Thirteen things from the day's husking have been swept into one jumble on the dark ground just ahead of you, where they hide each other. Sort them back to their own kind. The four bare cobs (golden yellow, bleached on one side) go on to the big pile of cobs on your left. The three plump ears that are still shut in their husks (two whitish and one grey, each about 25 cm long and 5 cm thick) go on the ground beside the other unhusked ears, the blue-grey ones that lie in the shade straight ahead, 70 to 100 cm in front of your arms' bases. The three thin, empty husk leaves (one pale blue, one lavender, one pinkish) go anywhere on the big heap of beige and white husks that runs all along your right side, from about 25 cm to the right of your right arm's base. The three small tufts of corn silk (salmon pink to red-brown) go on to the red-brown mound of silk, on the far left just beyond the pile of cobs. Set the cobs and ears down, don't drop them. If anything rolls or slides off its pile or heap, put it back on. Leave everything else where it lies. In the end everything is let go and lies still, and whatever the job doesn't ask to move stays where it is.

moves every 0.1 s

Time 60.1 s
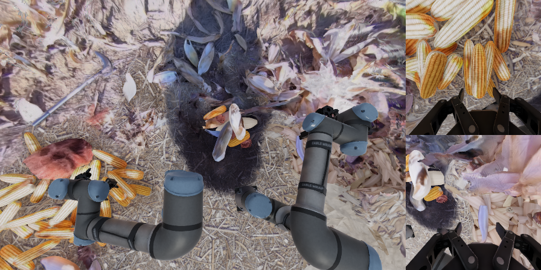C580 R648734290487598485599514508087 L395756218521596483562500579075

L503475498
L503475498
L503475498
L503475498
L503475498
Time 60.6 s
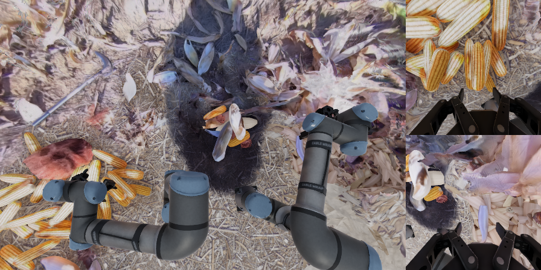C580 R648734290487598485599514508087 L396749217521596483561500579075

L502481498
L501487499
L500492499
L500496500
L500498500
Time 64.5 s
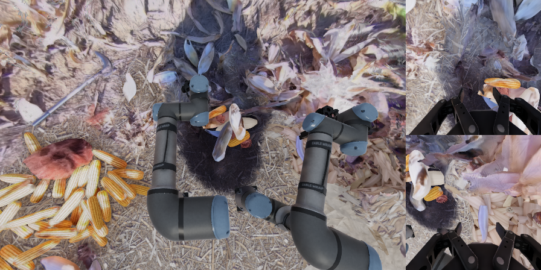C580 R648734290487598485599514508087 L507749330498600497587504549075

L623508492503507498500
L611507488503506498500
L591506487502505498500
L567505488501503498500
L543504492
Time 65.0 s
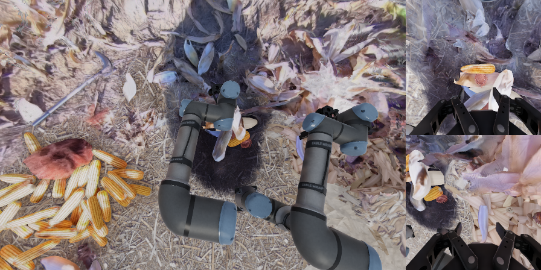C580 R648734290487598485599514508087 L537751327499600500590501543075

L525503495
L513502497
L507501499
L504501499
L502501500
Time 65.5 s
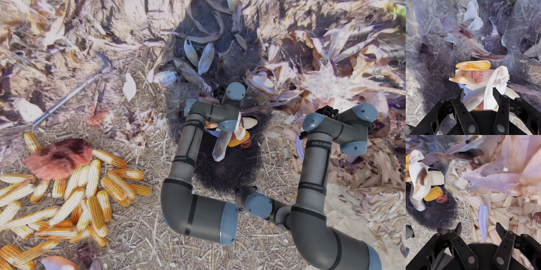C580 R648734290487598485599514508087 L542751326500600500590500543075

hold
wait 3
L499500500500501500500
L498501501500503500500
L497502501500506500500
L495503502500510500500
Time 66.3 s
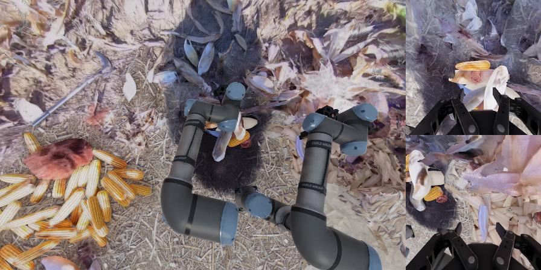C580 R648734290487598485599514508087 L542752326500600500591500541075

L494505503499515499500
L492507503499519499500
L491508504499523499500
L490509505499527498500
L489510505499530498500
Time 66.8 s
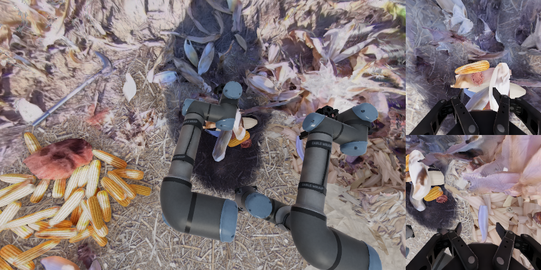C580 R648734290487598485599514508087 L540753328501600499598499521075

L487511506499533498500
L486512506499535497500
L486513506499537497500
L485513506499538497500
L485513506499539497500
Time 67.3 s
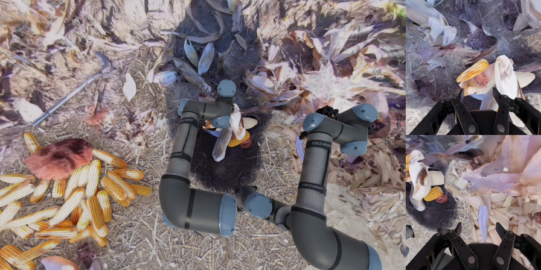C580 R648734290487598485599514508087 L536756330503600497599496485075

L484513506499540496500
L484513506500540496500
L484513506500540496500
L484513506500539496500
L485513506500538496500
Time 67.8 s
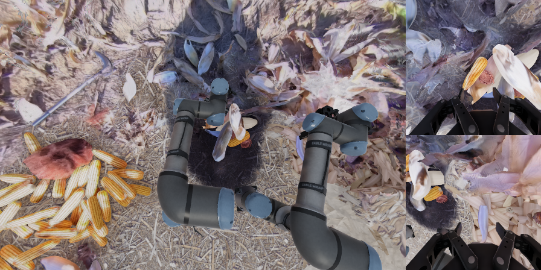C580 R648734290487598485599514508087 L531760332506600495584493446075

L486512505501536496500
L486511505501534496500
L487510504501532496500
L488510503501529496500
L490509503501525497500
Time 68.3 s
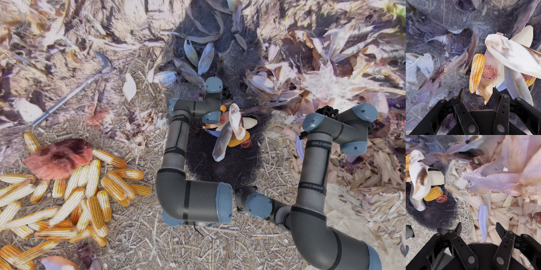C580 R648734290487598485599514508087 L527763333508599494560490421075

L492508502501521497500
L493506501500517498500
L495504501500512498500
L497503500500508499500
L498502500500504499500
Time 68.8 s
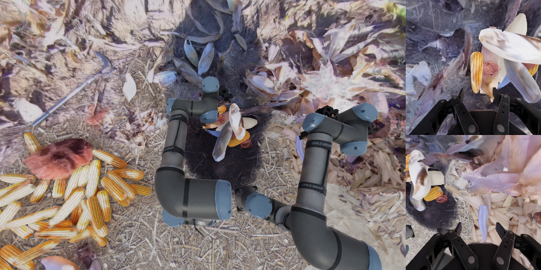C580 R648734290487598485599514508087 L525765334509599493546490412075

hold
hold
hold
hold
hold
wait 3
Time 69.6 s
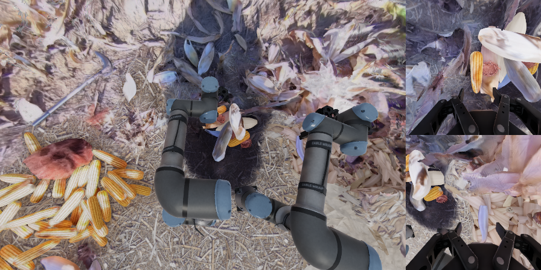C580 R648734290487598485599514508087 L525765334510599493545490411075

L501506499500501504480
L502511499500501508480
L503515499500501511480
L504519499501501513490
L504520500501501514495
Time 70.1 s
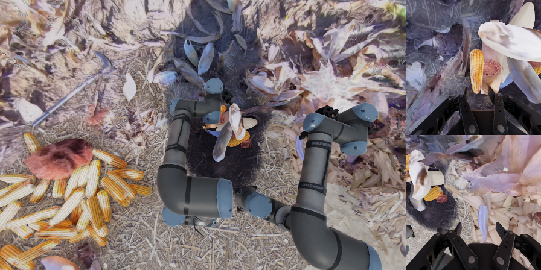C580 R648734290487598485599514508087 L525769333502600493545493411055

L504520501501501514500
L502521501501501510500
L501521500501501507500
L500522500501501504500
L499523499
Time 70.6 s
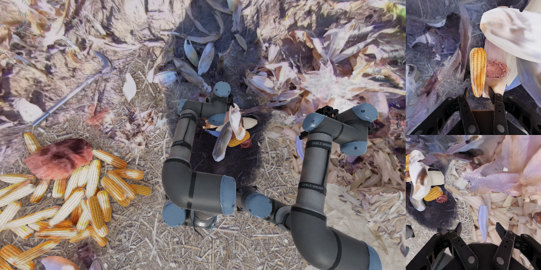C580 R648734290487598485599514508087 L526775333492599494544498410055

L498524499
L498522499
L499518499
L499514499
L499511499
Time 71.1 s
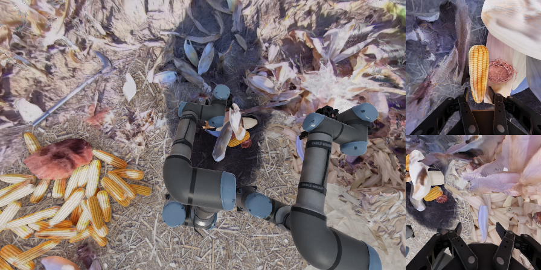C580 R648734290487598485599514508087 L526781333491599494544498410055

L499508499
L499507500
L499507500
L499506500
L499506500
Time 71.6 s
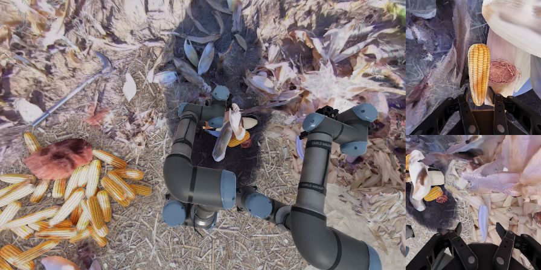C580 R648734290487598485599514508087 L526783333491599494544498410055

L499504500
L499502500
hold
L499500500
L499499500
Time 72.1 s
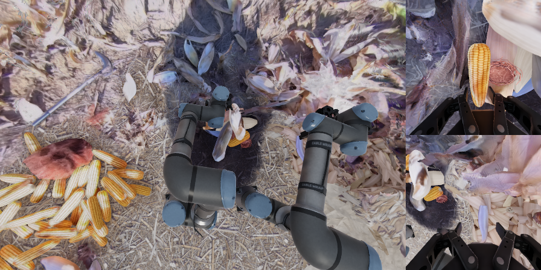C580 R648734290487598485599514508087 L525784333491599494544499410056

hold
L500498500500500500493
L500498500500500500493
L500498500500500500460
L500498500500500500460
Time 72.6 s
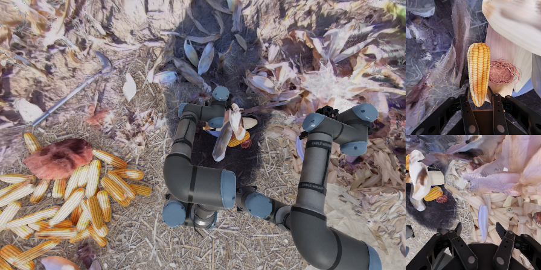C580 R648734290487598485599514508087 L525784333491599494544498410049

L500498501500500500460
L500498501500500500460
L500498502500500500464
L501498501500500500464
L501499501500500500464
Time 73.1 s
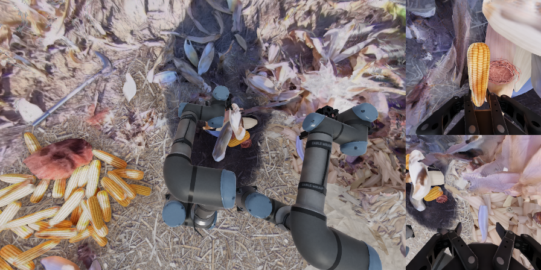C580 R648734290487598485599514508087 L525783333491599494544498410035

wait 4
L501495499
L501489499
L502483499
L502479499
L502477499
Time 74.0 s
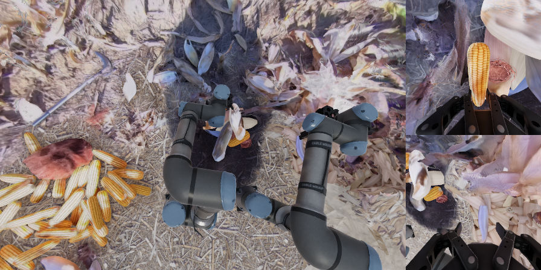C580 R648734290487598485599514508087 L526780333491599494544498410035

L503476499
L503475499
L503476499
L502476499
L501476499
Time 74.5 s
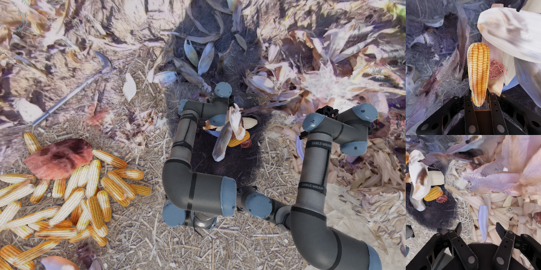C580 R648734290487598485599514508087 L527773332491599494544498410035

L501475499
L500475500
L500474500
L500474500
L500474500
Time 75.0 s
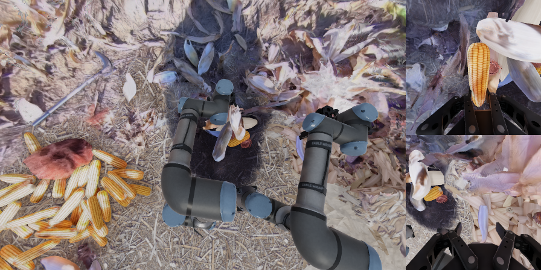C580 R648734290487598485599514508087 L527766332491599494544498410035

L500478500
L500478500
L500478500
L500477500
L500476500
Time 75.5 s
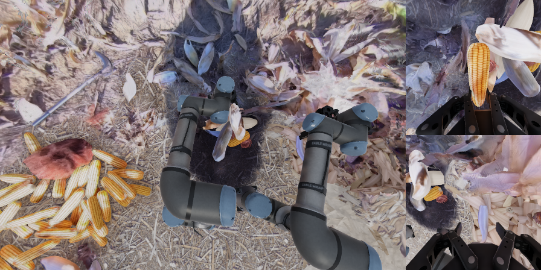C580 R648734290487598485599514508087 L527759332491599494544498410035

L500475500
L500474500
L500474500
L500478500
L500478500
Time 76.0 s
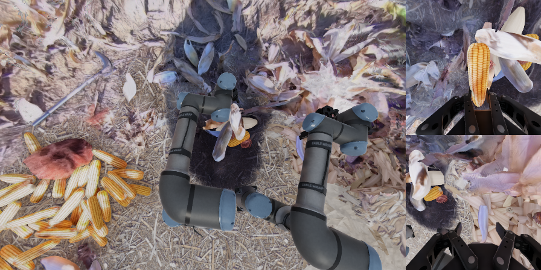C580 R648734290487598485599514508087 L527752332491599494544498410035

L500478500
L500477500
L500476500
L500475500
L500475500
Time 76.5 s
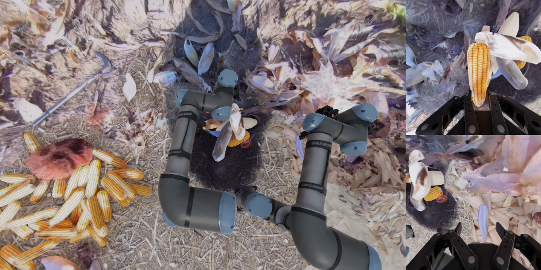C580 R648734290487598485599514508087 L527746332491599494544498410035

L500474500
L500478500
L500484500
L500490500
L500494500
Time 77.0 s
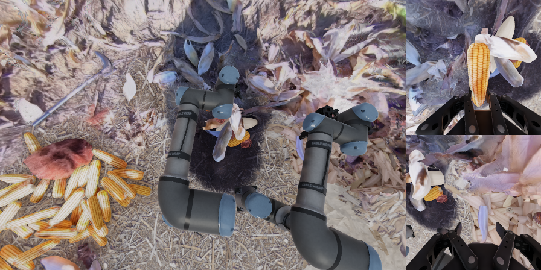C580 R648734290487598485599514508087 L527740332491599494544498410035

L500497500
hold
hold
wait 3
L495501501
L482501505500498500490
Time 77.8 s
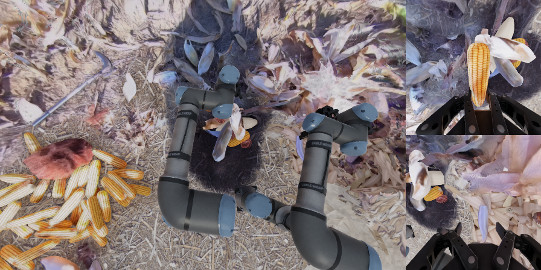C580 R648734290487598485599514508087 L527739332491599494544498410035

L462502511500495500490
L437502516500492500490
L409503520500489501490
L382503520500486501490
L401503515500488501490
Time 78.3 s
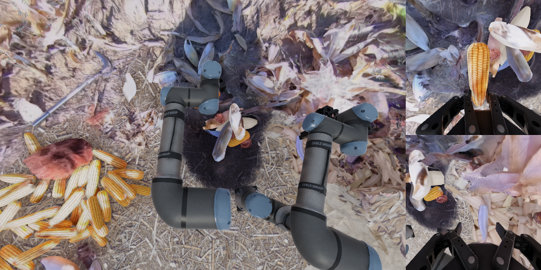C580 R648734290487598485599514508087 L506740337492599493552499415035

L382503510500486501490
L363504503500483501490
L387503500500486501490
L364504490500484501490
L399503490500488501490
